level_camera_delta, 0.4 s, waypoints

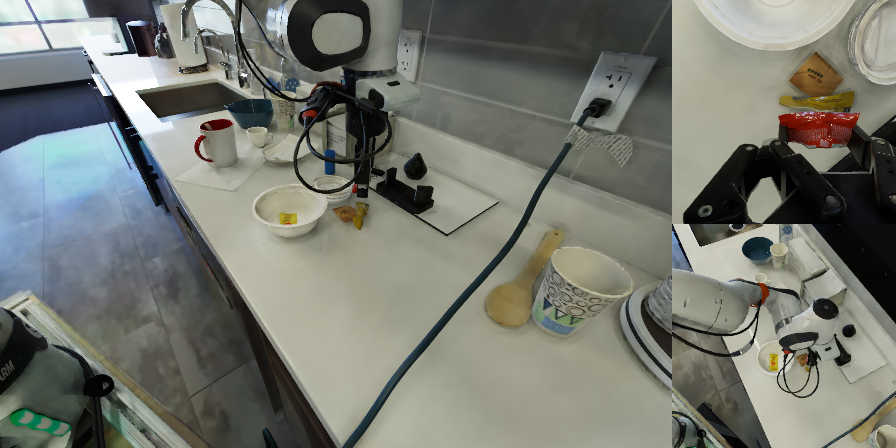R 54 315 516, 1 100 0, 17 0 99, 53. Camera 404, 0 63 78, 100 1 0

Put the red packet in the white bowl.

R362501489500493501460
